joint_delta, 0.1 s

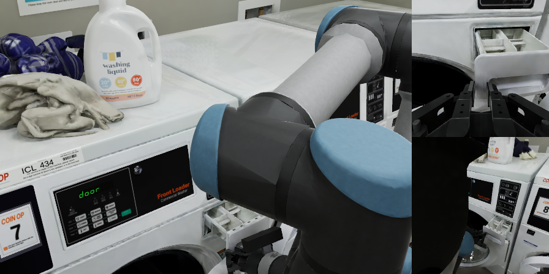R joints -244 -8 116 -61 35 -222, 444 -143 31, 91 1 -42, 1 -100 0, 17. Camera -271 348 797, 77 -44 -46, -50 -87 0

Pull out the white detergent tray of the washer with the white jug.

R476507503515486470492
